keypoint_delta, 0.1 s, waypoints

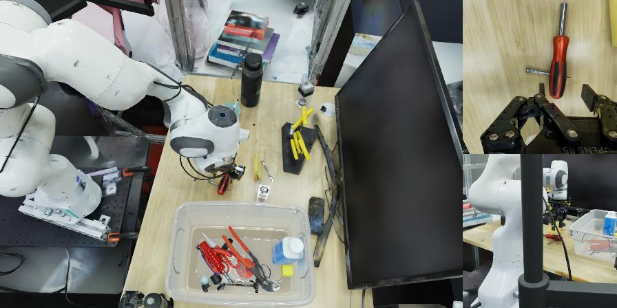R -29 895 429, -2 100 1, 96 3 -28, 56. Camera 977, 0 86 50, 100 0 0

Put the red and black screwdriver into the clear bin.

R501513505509503498500499499
